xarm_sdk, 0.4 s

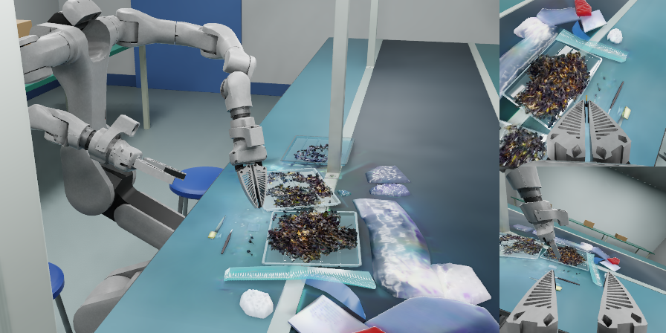R 370 -255 188, 94 1 -34, 12 -94 31, 119. L 560 -134 83, 29 -38 -88, -81 -58 -2, 7. Camera 927 -1674 805, -23 90 -36, 97 25 0
right.set_servo_cartesian([369.6, -255.0, 187.7, 138.1, -62.5, 45.8])
right.set_gripper_position(844)
left.set_servo_cartesian([559.9, -134.0, 83.2, -178.9, -28.5, -54.8])
left.set_gripper_position(47)

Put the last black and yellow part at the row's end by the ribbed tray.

left.set_servo_cartesian([568.8, -250.0, 60.0, -179.6, -34.4, -50.9])
left.set_gripper_position(0)
